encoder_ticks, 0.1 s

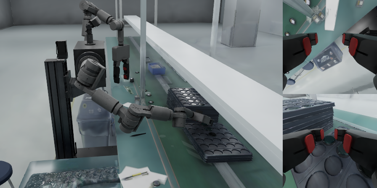R joints 149 -64 16 42 -47 30 -73, 752 -178 76, 60 63 -49, 70 -71 -5, 52. L joints 98 -75 57 117 19 66 2, 223 402 216, -1 0 -100, -70 -71 1, 106. Camera 94 -1768 879, 13 93 -34, 99 -13 0
3749,1318,2230,2527,1514,2386,1219,52,3161,1197,2697,3379,2260,2798,2070,106

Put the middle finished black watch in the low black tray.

3751,1320,2228,2531,1511,2386,1224,94,3161,1197,2697,3379,2260,2798,2070,106
